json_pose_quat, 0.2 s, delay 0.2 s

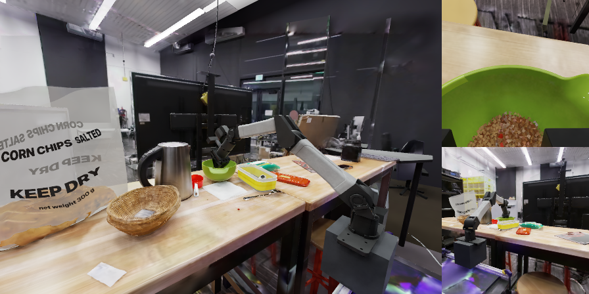R 607 92 46, 64 10 -76, 15 -99 0, 23. Camera -103 616 327, 78 -60 -17, -60 -80 3
{"arm": {"position": [0.607, 0.092, 0.046], "rotation": [0.027, -0.936, -0.069, -0.344], "gripper": 0.023}}

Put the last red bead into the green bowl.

{"arm": {"position": [0.591, 0.090, 0.072], "rotation": [0.027, -0.938, -0.069, -0.338], "gripper": 0.022}}
